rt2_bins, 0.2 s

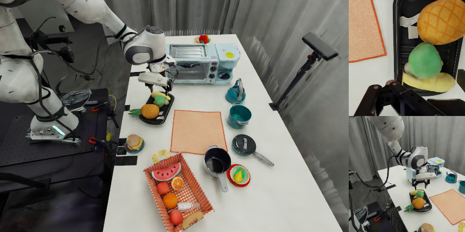R 513 56 128, -2 0 -100, -89 46 2, 81. Camera 463 -626 793, 12 60 -79, 98 -20 -1

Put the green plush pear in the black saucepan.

0 127 129 113 128 128 129 0
